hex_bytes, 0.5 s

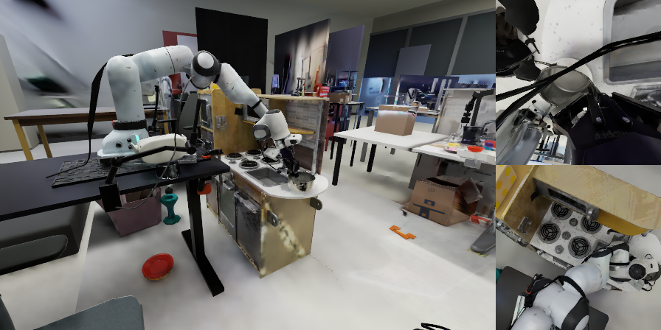R 245 428 1031, 38 93 0, -31 12 94, 8. Camera 480, 0 34 94, 100 0 0

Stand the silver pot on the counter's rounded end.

8067FE7FF800800800FFF
